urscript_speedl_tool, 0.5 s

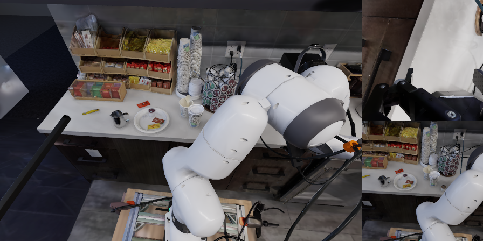R 503 740 545, -24 72 65, -29 -69 66, 88. Camera 852, 0 74 67, 100 0 0

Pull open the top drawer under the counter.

speedl(in_tool([-0.067, -0.282, -0.039, -0.09, -0.45, 0.50]), a=5)
rq_move(0)
